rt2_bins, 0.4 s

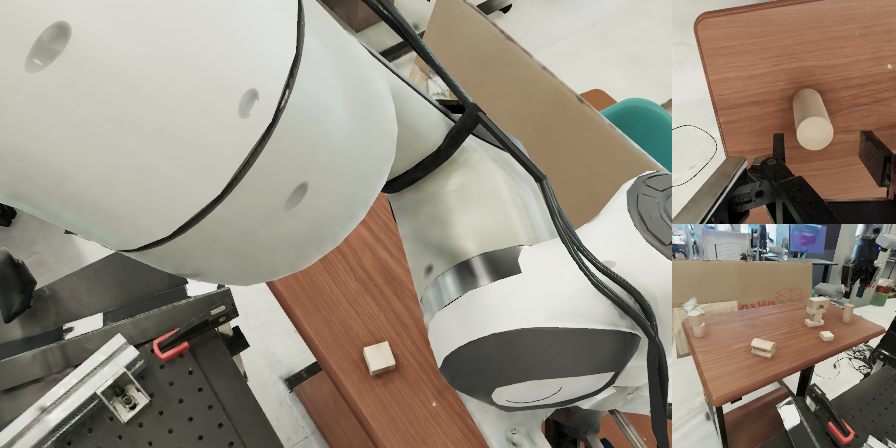R 536 -170 95, -2 0 -100, 8 100 0, 58. Camera 274 -253 733, 28 49 -82, 87 -50 0

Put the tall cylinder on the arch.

0 128 128 128 128 128 128 86
